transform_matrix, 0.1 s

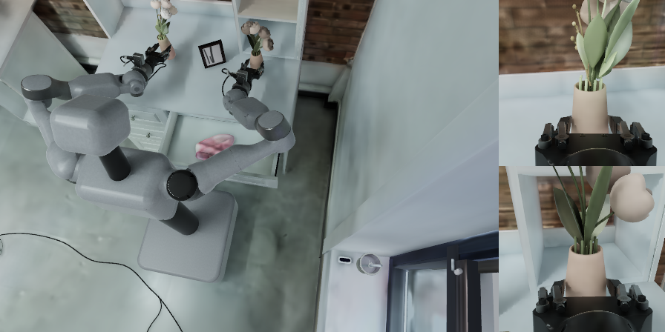R 697 -300 455, 94 -10 -34, -11 -99 0, 60. L 717 146 465, 94 -11 -31, -11 -99 0, 54. Camera -256 -545 1764, 32 13 -94, 19 -98 -7
right matrix: 0.334 -0.110 0.936 0.697 -0.037 -0.994 -0.104 -0.300 0.942 0.000 -0.336 0.455; gripper: 0.060
left matrix: 0.309 -0.114 0.944 0.717 -0.038 -0.993 -0.108 0.146 0.950 -0.002 -0.311 0.465; gripper: 0.054

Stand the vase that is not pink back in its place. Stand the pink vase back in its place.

right matrix: 0.326 -0.106 0.939 0.702 -0.037 -0.994 -0.100 -0.298 0.945 -0.002 -0.328 0.442; gripper: 0.019
left matrix: 0.306 -0.125 0.944 0.712 -0.043 -0.992 -0.118 0.140 0.951 -0.004 -0.309 0.449; gripper: 0.012
